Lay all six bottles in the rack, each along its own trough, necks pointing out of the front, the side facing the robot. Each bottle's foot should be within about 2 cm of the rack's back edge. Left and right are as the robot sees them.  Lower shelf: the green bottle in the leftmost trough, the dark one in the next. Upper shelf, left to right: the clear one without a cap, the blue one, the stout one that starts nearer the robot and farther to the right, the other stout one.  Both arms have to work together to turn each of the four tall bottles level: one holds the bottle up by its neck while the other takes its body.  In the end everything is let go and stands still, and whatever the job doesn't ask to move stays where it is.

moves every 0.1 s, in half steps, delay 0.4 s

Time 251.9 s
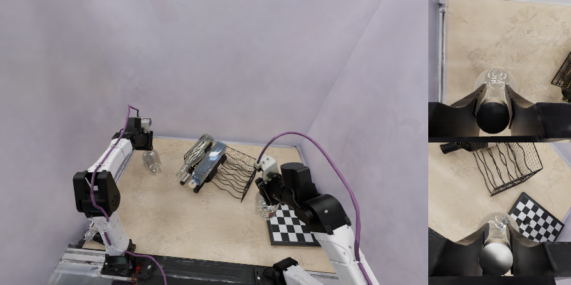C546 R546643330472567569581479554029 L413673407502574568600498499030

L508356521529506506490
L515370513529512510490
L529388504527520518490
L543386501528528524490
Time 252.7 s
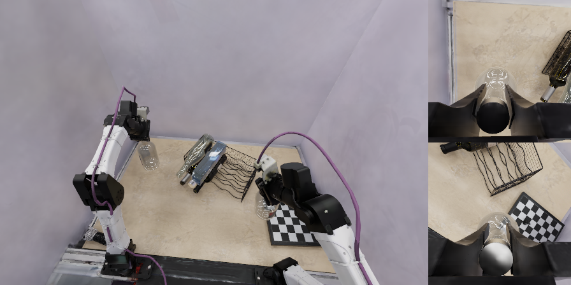C546 R546643330472567569581479554029 L415654404503577563600501495030

L556350497557542539490
L535350499556530528490
L512356503555518517490
L512358503556520519490
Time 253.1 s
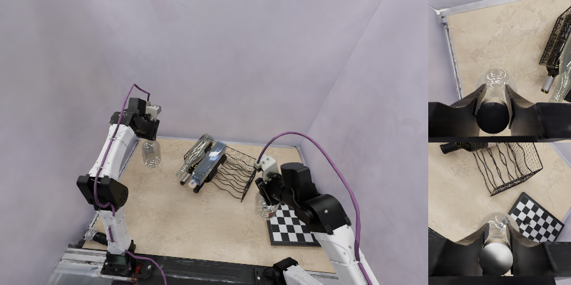C546 R546643330472567569581479554029 L425649402507577563596512475030

L528364502559526525490
L549364500562534532490
L567360496566540535490
L552360506562532523490
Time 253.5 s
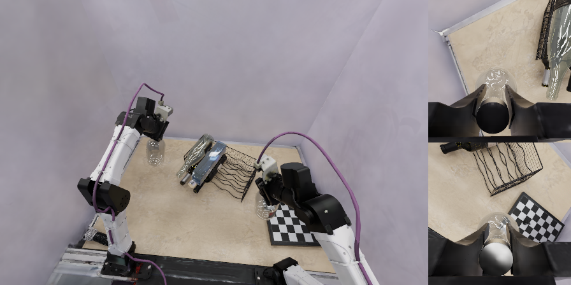C546 R546643330472567569581479554029 L434644399511574566589522460030

L545354509569530522490
L541354511570530521490
L548354508575534526490
L536356509570526519490
